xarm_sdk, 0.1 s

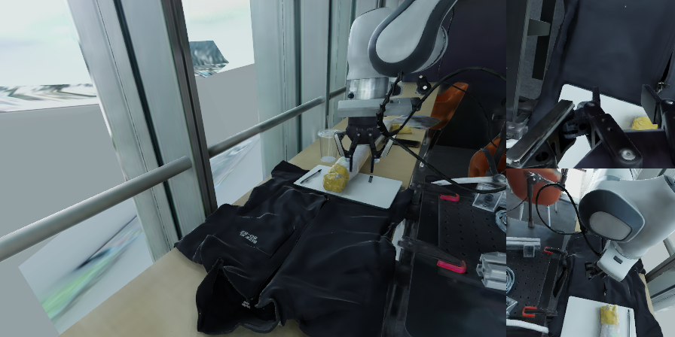R 472 10 153, -6 8 -99, 95 31 -3, 45. Camera 328 621 443, 58 -70 -42, -79 -60 -8
arm.set_servo_cartesian([472.4, 9.6, 153.4, -178.4, -5.5, 108.0])
arm.set_gripper_position(432)

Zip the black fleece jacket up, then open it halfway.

arm.set_servo_cartesian([516.3, 11.4, 129.4, -179.1, -1.6, 98.5])
arm.set_gripper_position(433)
